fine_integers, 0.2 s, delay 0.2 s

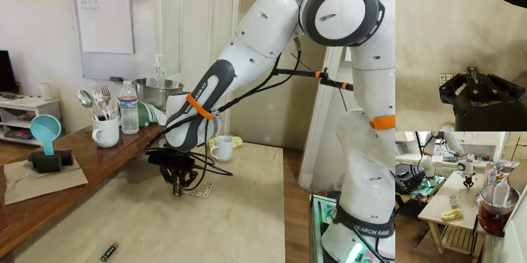R 530 20 16, 1 1 -100, 99 10 1, 17. Camera 209 639 517, 36 -86 -37, -92 -40 4
52954,1998,1586,21043,23276,165,1720

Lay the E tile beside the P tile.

52815,2028,1603,21063,23280,175,919
